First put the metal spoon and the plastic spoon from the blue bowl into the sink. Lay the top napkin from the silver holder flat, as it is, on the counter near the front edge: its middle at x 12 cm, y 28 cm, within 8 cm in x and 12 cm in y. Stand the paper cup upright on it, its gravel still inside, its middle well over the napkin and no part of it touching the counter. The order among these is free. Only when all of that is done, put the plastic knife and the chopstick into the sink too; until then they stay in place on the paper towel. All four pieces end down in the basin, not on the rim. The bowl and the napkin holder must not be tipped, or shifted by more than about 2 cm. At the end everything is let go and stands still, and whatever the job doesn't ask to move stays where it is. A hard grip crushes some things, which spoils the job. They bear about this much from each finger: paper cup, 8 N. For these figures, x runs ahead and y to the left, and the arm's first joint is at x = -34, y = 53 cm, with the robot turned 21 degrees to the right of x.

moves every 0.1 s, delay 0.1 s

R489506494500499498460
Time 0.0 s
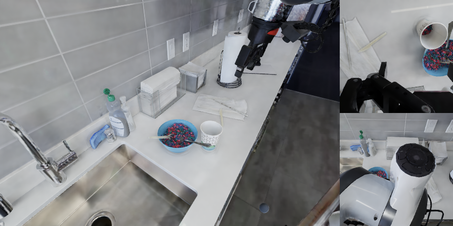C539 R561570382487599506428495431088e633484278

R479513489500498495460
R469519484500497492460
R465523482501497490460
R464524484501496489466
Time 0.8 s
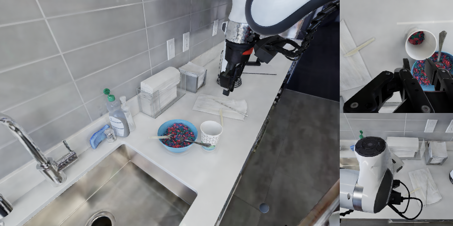C539 R546582372502600505434505425029e625484284

R467524490501496485500
R468524490500495484500
R469525490500495483500
R470525490500496483500
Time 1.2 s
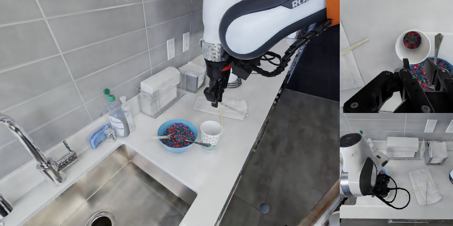C539 R537590367514599507440515422029e616485291

R470526490500496483500
R471528491500496484500
R472529491501496484500
R474530492501496485500
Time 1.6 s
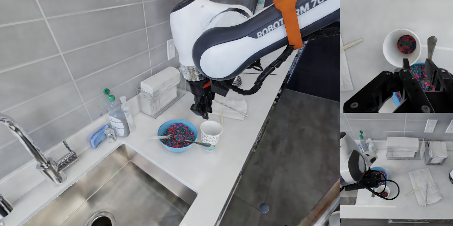C539 R529599362528596509447523418029e606488300

R474531492501497485500
R477531493501497487500
R481528495501498489500
R484524497501499490500
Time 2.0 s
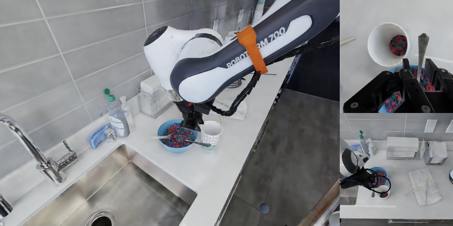C539 R523609358539592511455529416029e595494307

R490513500501500493500
R493509502501500495500
R496507503502500496500
R498506502502501496500
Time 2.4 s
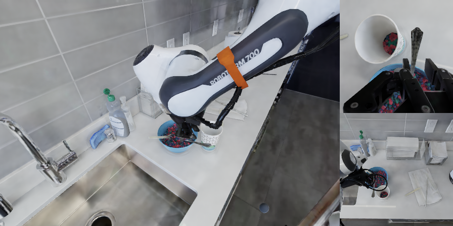C539 R520616357543590510458530415029e589498310

R498506501502501496500
R498506501502501497500
R498506501502500497500
R498506502502500497500
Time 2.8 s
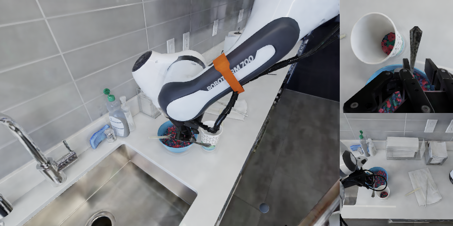C539 R520619357545589510458531415029e588500311

R498505502502500497500
R497503502502500498500
R497500503
R497498503
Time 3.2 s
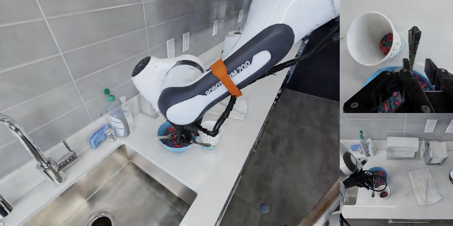C539 R520621356546588510459531414029e586501312

R497497504
R497497504
R498498503
hold
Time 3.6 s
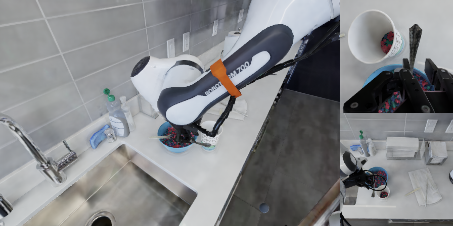C539 R519621357546588512459532415029e586501312

hold
hold
hold
hold
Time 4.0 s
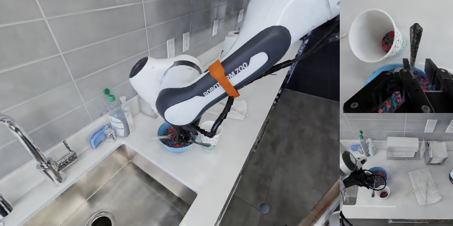C539 R519621357546588512459534415029e586501312

hold
hold
R503508499501501499500
R505515500502501499500
R507520500
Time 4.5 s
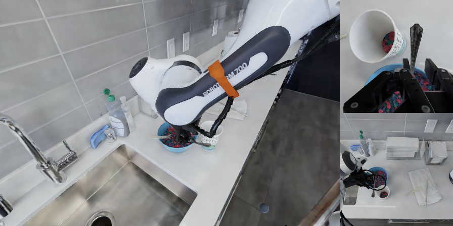C539 R519621357547587512459534416029e585502313

R506518499502500499500
R506517500
R506515501
R506514501
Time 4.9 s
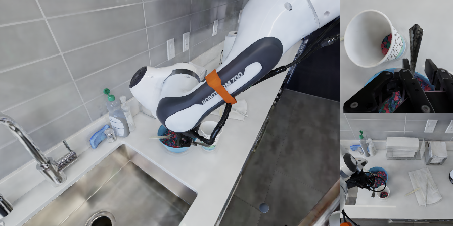C539 R521625357550586513459536416029e583503314

R505512501
R505512501
R505512501
R505511501
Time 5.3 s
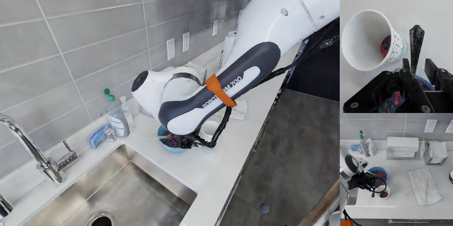C539 R522628357550585513459537416029e583504314

R504510501
R504509501
R503508501
R502507501
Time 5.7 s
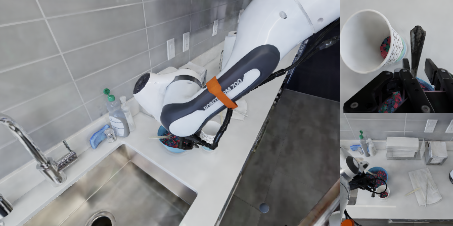C539 R523629358550585513459537416029e583504315

R502506501
R501505501
R501505500
R501505500
R502504500
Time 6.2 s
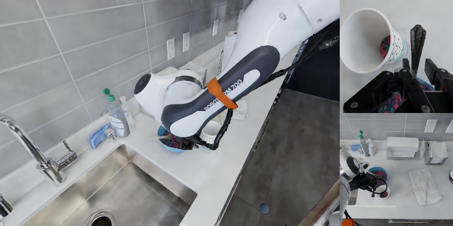C539 R523630358550586513459537416029e583504315

R503501500
R502498500
R502496500
R501495499
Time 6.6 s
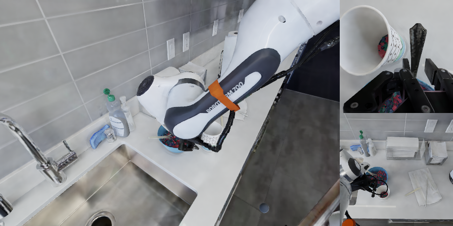C539 R523632358548587514459536416029e583504315

R501496499
R501497499
hold
hold
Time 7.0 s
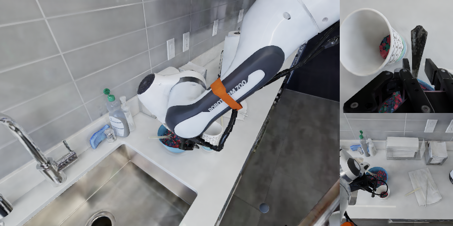C539 R524631358548587514459536416029e584503314

hold
hold
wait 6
R499501500500500500470
R499501500500500500470
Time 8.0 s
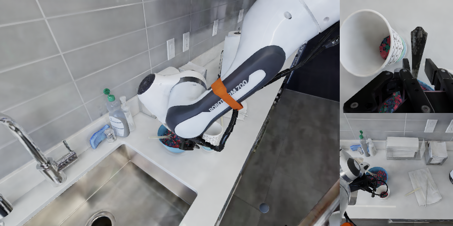C539 R524631358548587514459536416028e584503314

R499501500500500500473
R499501501500500500484
R499501501500501500486
R499501501500501500486
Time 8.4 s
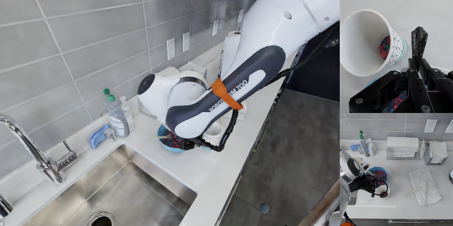C539 R524631358548587514459537416013e584503314

R499501501500500500486
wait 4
R497494499
R496488497
R493474494
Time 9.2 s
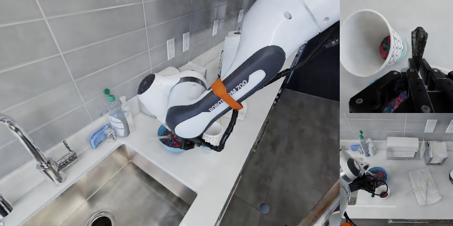C539 R523631358548587514459537417013e584503314

R493462491500501500490
R495452484499501501490
R499447477498502503490
R496453468497502504490
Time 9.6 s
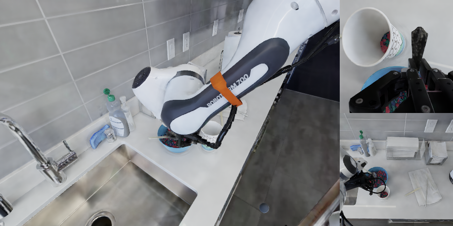C539 R520624356546588515458537417013e585501312

R494462462496501505490
R490478458496501505490
R487491458496501505490
R483502461497502506490
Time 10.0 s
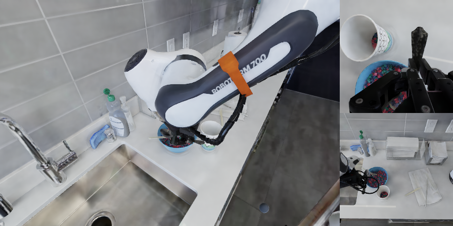C539 R514615348540591513454532417013e588498307

R479510464497503508490
R476516469497503509490
R474521472497503510490
R473526476496504510490
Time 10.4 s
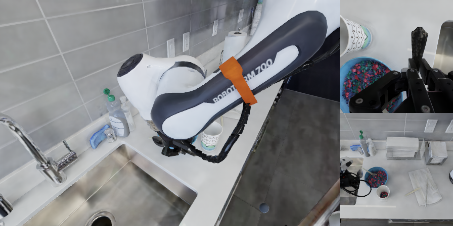C539 R506618338533594511451527417013e587498306

R473529478496504510490
R473531481496504510490
R473532483496504510490
R473533485496503509490
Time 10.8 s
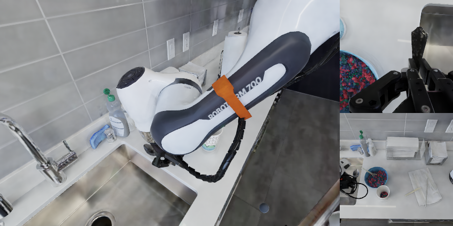C539 R498626333523597508446519418013e584500307

R473533486496503509490
R472534487496503509490
R471534489496503509490
R470534491496503509490
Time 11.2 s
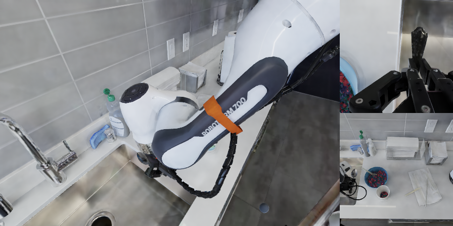C539 R490637330513599505443511419013e579505310

R468534494497503508490
R468534496498503507490
R467535497498503507490
R467536498499502506490
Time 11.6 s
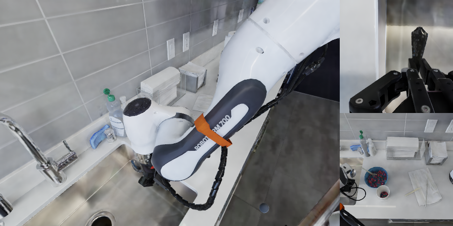C539 R482647327505600501441504420013e573511313

R467538499499502505490
R469539501
R469541501
R472543502
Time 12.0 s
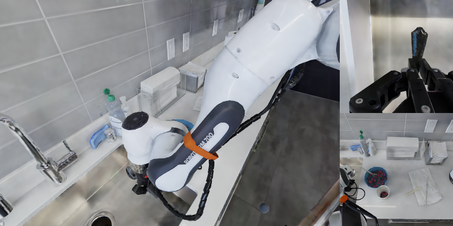C539 R475658326501600499439500421013e567520315

R474545503
R479545503
R483543504
R487534505
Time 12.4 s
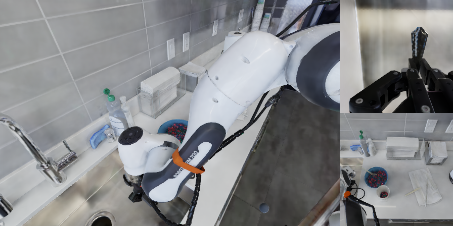C539 R470671325501600499439499421013e560531315

R489528505
R491521505
R492517505
R493514504
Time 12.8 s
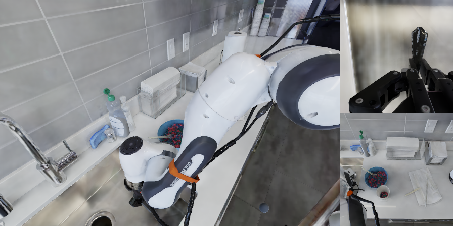C539 R468681325501600499439499421013e557539316

R494512504
R494510504
R495507504
R495507504
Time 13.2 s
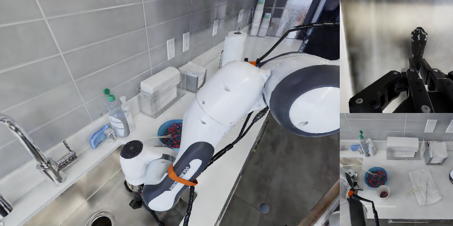C539 R468685325500600499439499421013e556542316

R496507504
R496507504
R496505504
R496503504
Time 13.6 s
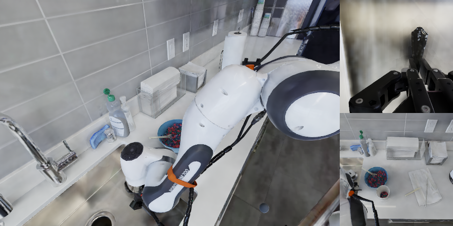C539 R468687325500600499439499421013e555544316

R496501504
R496500503
R497499503
R498499502
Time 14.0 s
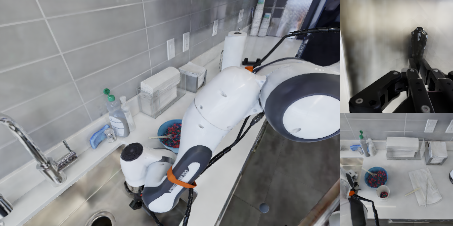C539 R467687326500600499439499421013e555545316

hold
hold
hold
hold
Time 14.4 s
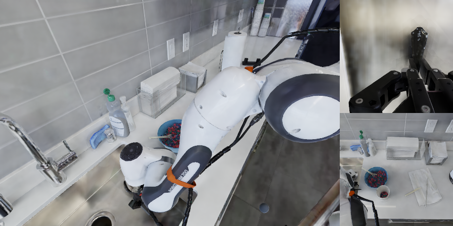C539 R466687326500600500439499421013e555545316

R501499499500500499522
R501499499500500499522
R501494500500500499522
R502491500500500499513
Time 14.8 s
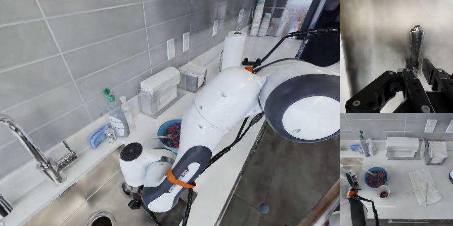C539 R466687326499600500439499421027e555545316

R503477500
R504463500
R506450500
R511442499
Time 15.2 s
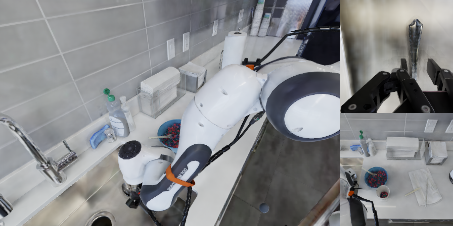C539 R464684327498600501439499421036e555543315

R517439497499500497500
R522440496498500497500
R528442498497500497500
R531444500496500497500
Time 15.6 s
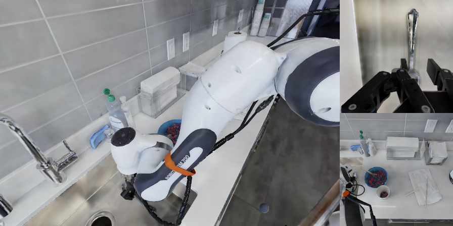C539 R463669329498600503439501421036e559533314

R534447502496496499500
R535448502496492500500
R535450503496487502500
R535451503497483503500
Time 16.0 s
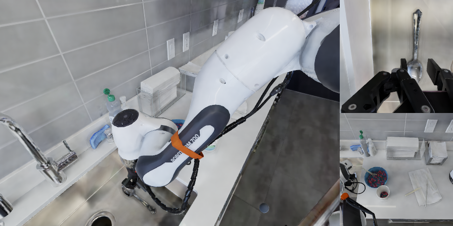C539 R466655333497600503441501419036e565523315

R534452503497480505500
R533453503498478507500
R531455504498476509500
R531456505498474510500
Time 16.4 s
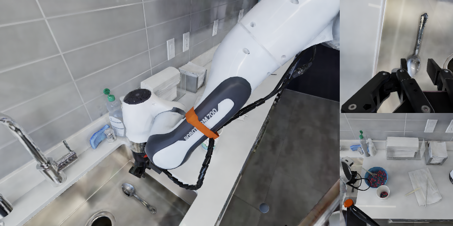C539 R472643337492600502456498410036e574513317

R530457506499473510500
R530457508499473510500
R528458509500472511500
R527458510500472511500
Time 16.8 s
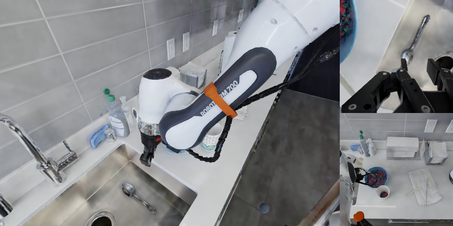C539 R476631341483598498479494402036e584506319

R526460513501472511500
R524461516502472511500
R522464519502473511500
R520467522502473511500
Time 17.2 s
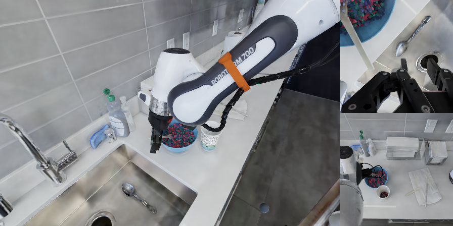C539 R480620347473596492506493400036e594501321

R517474526502474510500
R515480529501475509500
R509489528501478507500
R500495525500481507500
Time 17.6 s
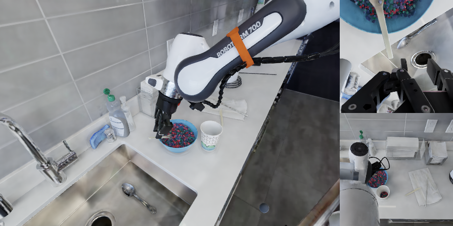C539 R484613358467593488529498404036e601499324

R494500520498484506500
R492501510497488505500
R491504505497491504500
R491506502498492503500
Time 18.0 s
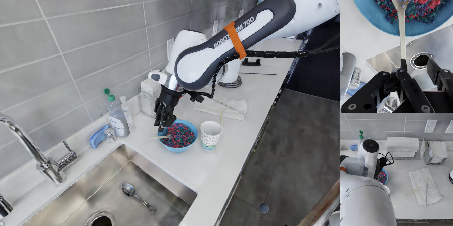C539 R484614365465592484540500408036e603502330

R493506501499493503500
R493506501499494502500
R494506501499495502500
R493505502500495502500
